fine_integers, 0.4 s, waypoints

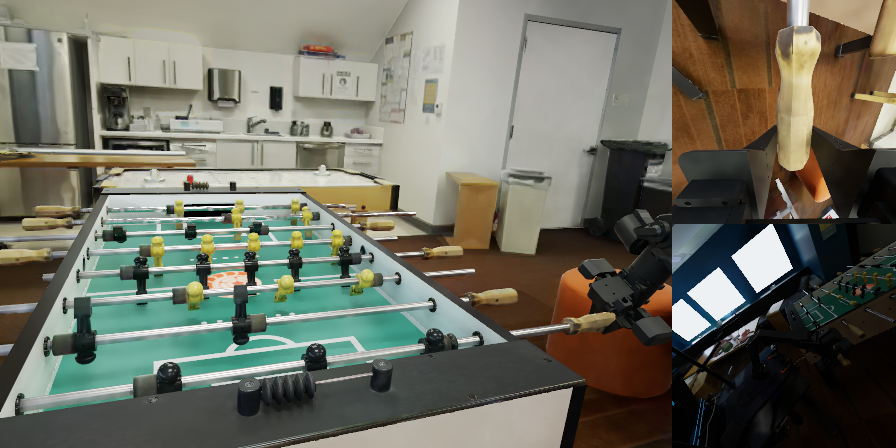R 353 -389 74, 39 -24 -89, 76 -47 45, 31. Camera 271 600 456, 59 -77 -25, -78 -62 6
35254,-38888,7363,23678,13257,3193,3125

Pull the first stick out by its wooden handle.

35309,-38851,7344,23657,13349,3263,6004
